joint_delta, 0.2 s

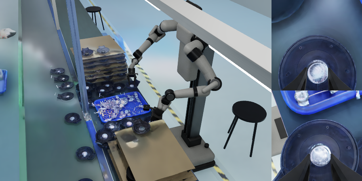R joints 5 66 -23 -119 1 26 -45, 398 -214 50, 13 42 -90, 95 -31 -1, 31. L joints 21 51 -4 -125 24 55 -12, 408 250 32, 39 -20 -90, -44 -90 1, 31. Torso joints 709. Base. Camera 969 1531 1245, -27 -78 -56, -94 33 0

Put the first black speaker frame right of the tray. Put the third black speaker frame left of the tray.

R506485498521485489501469 L498496494509495493500469 B500500500
